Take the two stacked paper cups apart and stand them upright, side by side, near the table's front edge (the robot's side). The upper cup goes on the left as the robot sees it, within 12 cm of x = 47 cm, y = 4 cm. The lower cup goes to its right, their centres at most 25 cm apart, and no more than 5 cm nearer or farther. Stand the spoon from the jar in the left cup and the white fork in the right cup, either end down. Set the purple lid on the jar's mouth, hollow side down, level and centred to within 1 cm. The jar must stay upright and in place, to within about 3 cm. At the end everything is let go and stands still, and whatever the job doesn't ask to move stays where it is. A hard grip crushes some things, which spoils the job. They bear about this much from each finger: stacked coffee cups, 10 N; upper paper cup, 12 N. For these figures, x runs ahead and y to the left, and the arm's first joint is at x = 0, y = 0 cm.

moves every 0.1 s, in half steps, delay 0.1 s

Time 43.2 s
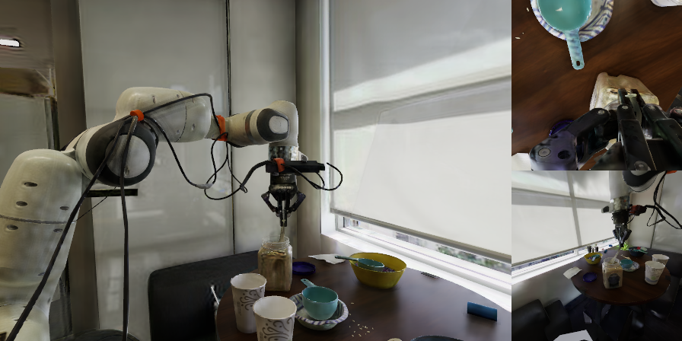C503 R519548454500600492400500497007e431499382

R505406503502492499493
R510442509500492500493
R513476515501492502493
R515492518499494503493
R515496518501494502493
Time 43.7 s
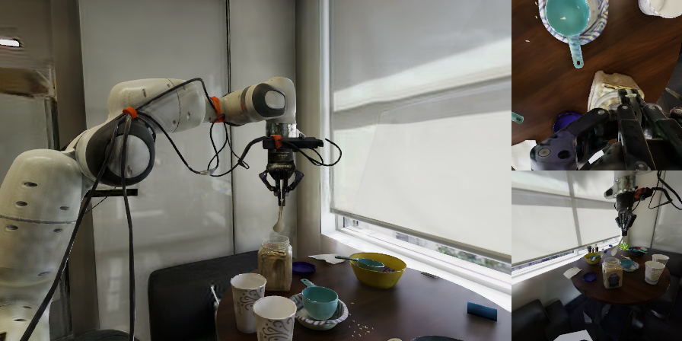C503 R518537453500600493400500496007e432500383

R512492517501494502493
R512486517
R510478516
R506472513504498494493
R504470507504500494493
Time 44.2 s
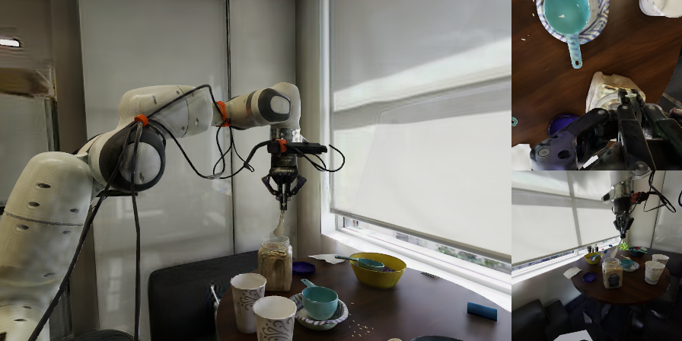C503 R519539454498600492400498494007e435502385

R501476502
R499486498
R499498496
R499504496
R499506496
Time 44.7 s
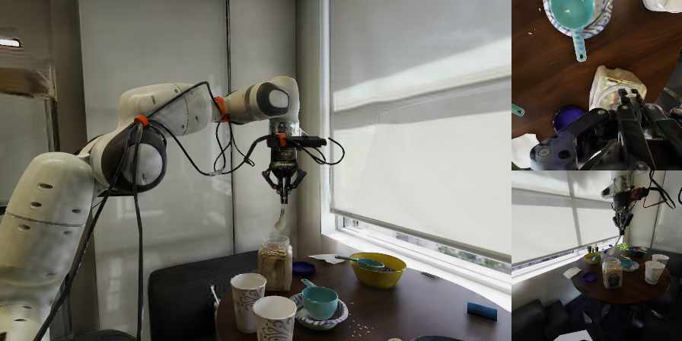C503 R519536455500600494400500493007e435502385

R499506496
R499506496
R499506496
R499504496
hold
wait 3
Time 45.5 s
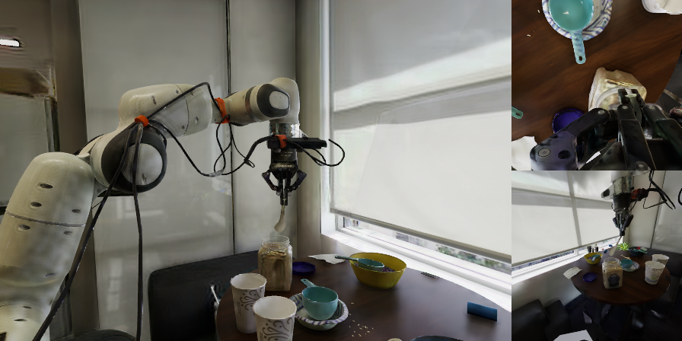C503 R519536455500600493400499493007e435502385

hold
hold
hold
hold
hold
R503502503
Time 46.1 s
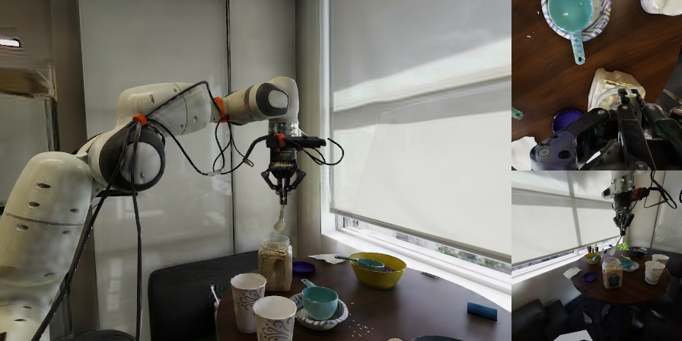C503 R519536454500600493400500494007e434502385

R503502503
hold
hold
hold
hold
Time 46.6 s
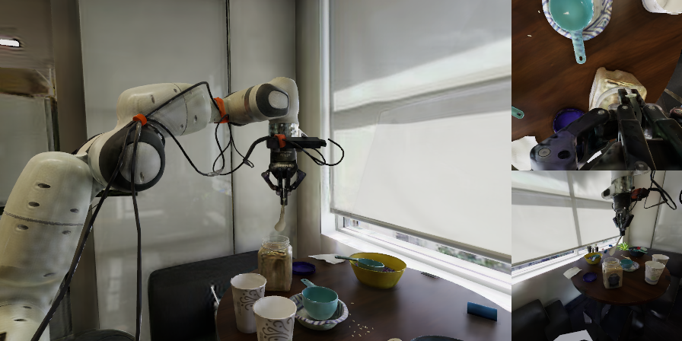C503 R519536455500600493400500494007e434501384

R483494476494510502493
R466490450491522503493
R456488437487526504493
R441486419485530507493
R433486408484534508493
R436488412484532508493
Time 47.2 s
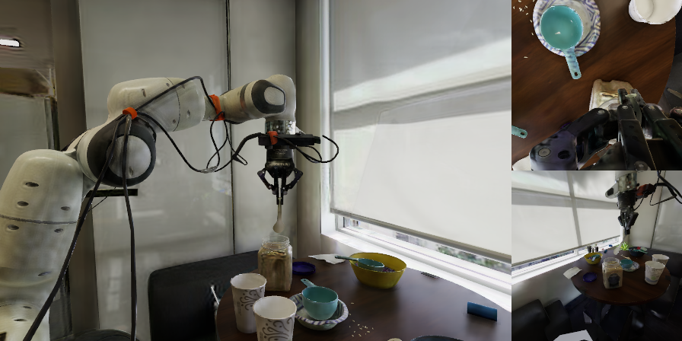C503 R514534447498599488400499509007e430498381

R433492408482532508493
R433496408482534508493
R438500415482532508493
R437504414482534510493
R434508410482534510493
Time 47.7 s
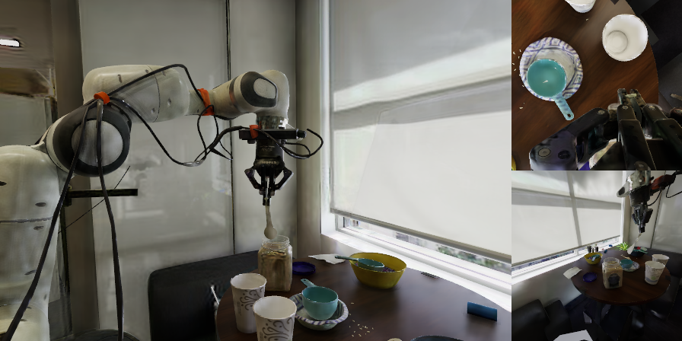C503 R504533433492597479405498530007e422494374

R442508420486530509493
R442514420485530507493
R439516419485532507493
R437522420484532508493
R440526421484532508493
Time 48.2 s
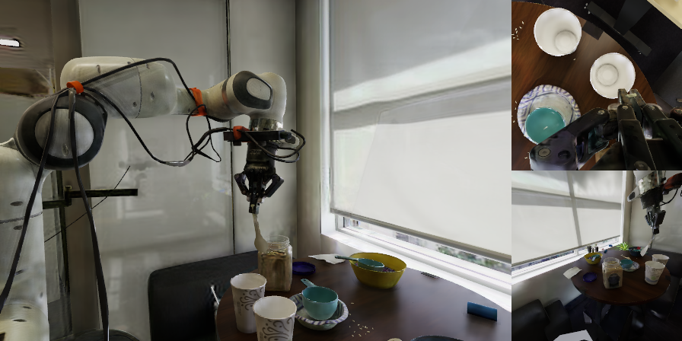C503 R495537420484595474412499548007e415491368

R449538435487526506493
R459550446489520506493
R471562465493512504493
R485572482498508501493
R495582491
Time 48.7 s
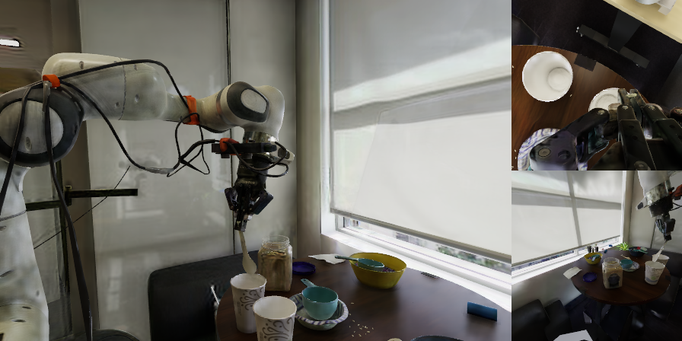C503 R489546411478593469419500559007e410490364

R496590495
R496570495
R496566495
R499556496
R499552498
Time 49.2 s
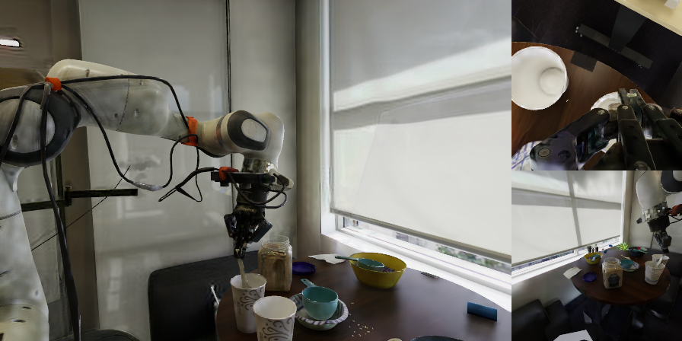C503 R488563411478592469419500559007e408490363

R499542498
R499532498
R502524499
R502518499
R504512501
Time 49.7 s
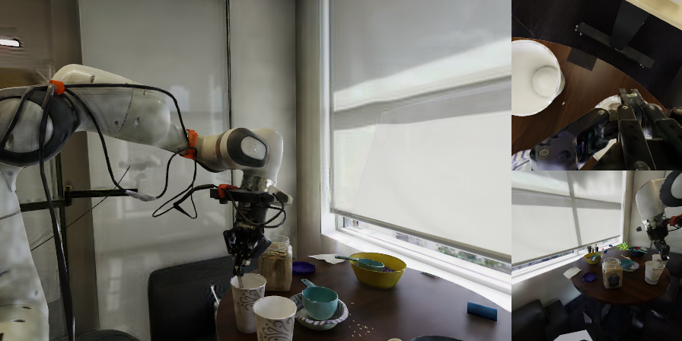C503 R488570411478592469419500559007e408490362

R504506501
R504504501
R504506501
R504508501
R504504501
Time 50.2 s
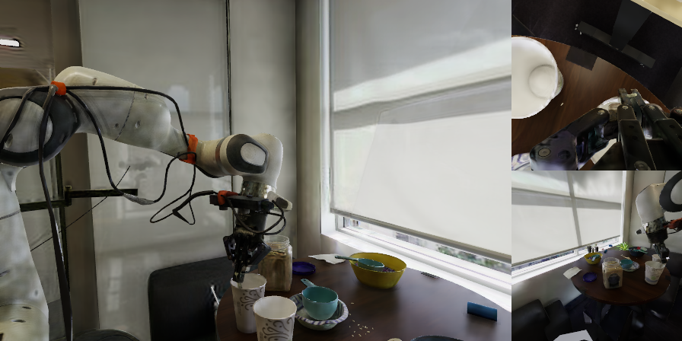C503 R488574411478592469419500559007e408490362

R505500503
R505494503
R505490503503502501519
R505490503503502501519
R505490503503502501518
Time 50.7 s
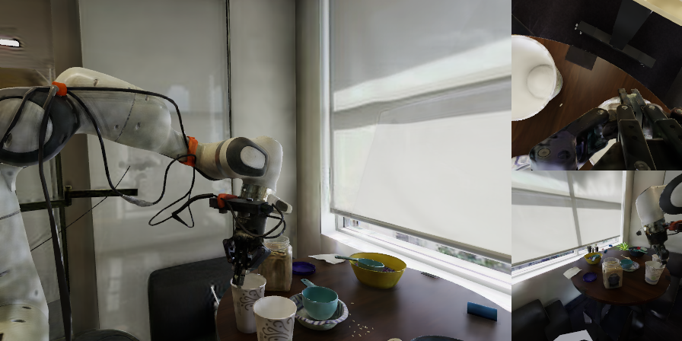C503 R488575410478592469419500559017e408490362

R505490503503500501508
R506492504
R504492505
R502494506
R502496506
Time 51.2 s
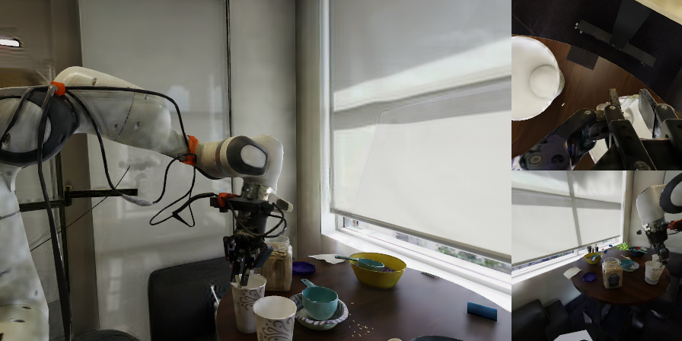C503 R488574410478593470420501559026e408490362

R499498504
hold
hold
hold
hold
